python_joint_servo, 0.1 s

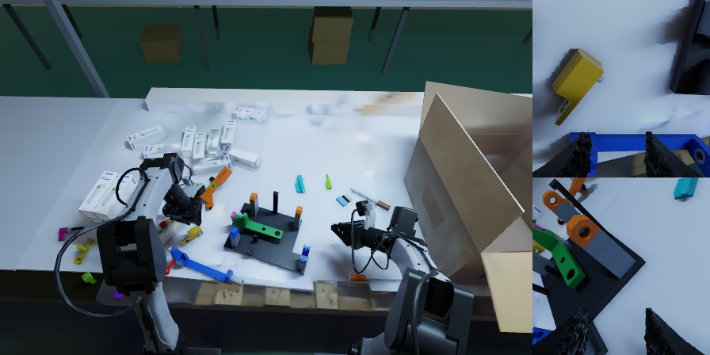R joints -20 91 49 -19 -59 -21, 356 -205 126, 53 72 -46, 48 -69 -54, 37. L joints 7 114 98 -77 11 16, 365 244 115, -4 -19 -98, -16 -97 20, 36. Camera -53 -8 872, 62 3 -78, 4 -100 -1
right.servo_j([-0.350, 1.597, 0.857, -0.335, -1.031, -0.360])
right.gripper.move(0.037)
left.servo_j([0.116, 1.989, 1.705, -1.342, 0.188, 0.285])
left.gripper.move(0.036)

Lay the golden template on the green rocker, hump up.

left.servo_j([0.128, 1.941, 1.651, -1.287, 0.093, 0.558])
left.gripper.move(0.037)
